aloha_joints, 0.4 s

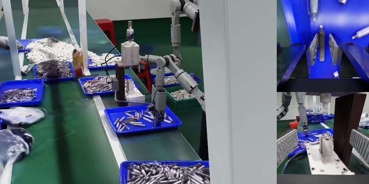R joints -90 108 128 -100 91 98 -83, 423 -154 174, 30 95 -5, 95 -30 -2, 81. L joints 43 95 -61 -94 -36 117 -64, 399 228 22, 3 -2 -100, 1 -100 2, 19. Camera 901 1625 851, -26 -88 -40, -96 28 0
[0.758, 1.653, -1.060, -1.641, -0.625, 2.039, -1.111, 0.24, -1.575, 1.888, 2.237, -1.739, 1.586, 1.706, -1.455, 1.00]

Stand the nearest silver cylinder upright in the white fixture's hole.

[0.758, 1.652, -1.060, -1.641, -0.625, 2.039, -1.113, 0.00, -1.575, 1.888, 2.237, -1.739, 1.586, 1.706, -1.455, 1.00]
